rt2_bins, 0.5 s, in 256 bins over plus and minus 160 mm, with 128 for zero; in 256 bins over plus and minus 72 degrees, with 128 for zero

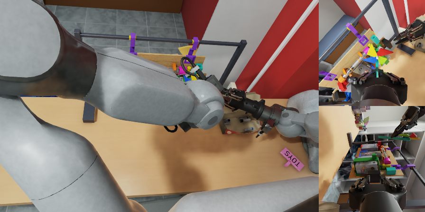R 499 -148 198, 55 84 -1, 3 -1 100, 31. L 437 10 286, 67 -19 -72, -65 -61 -45, 7. Camera 15 232 873, 53 -20 -83, -16 -98 14

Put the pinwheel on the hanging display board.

0 128 128 128 128 128 128 169 188 67 188 81 127 174 255
